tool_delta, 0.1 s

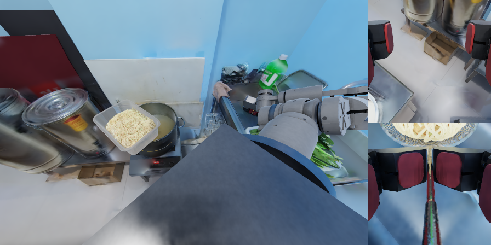R 595 721 724, 38 80 47, 78 -1 -63, 2. L -537 267 -199, -51 62 59, 75 0 66, 106. Base. Head -42 50. Camera 876, 0 76 65, 100 0 0

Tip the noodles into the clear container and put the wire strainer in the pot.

R507502493500500500498 L500500500 B500500500 E500500
